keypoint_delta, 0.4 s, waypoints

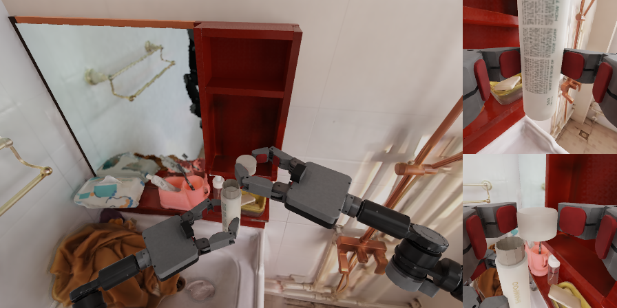R 36 397 462, -83 1 56, 56 2 83, 24. L 8 581 424, 84 0 54, 54 3 -84, 27. Base. Camera 730, 0 63 78, 100 0 0

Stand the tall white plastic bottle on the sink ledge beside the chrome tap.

R485510495560497579545496532 L489515479459497564478498517 B500500500
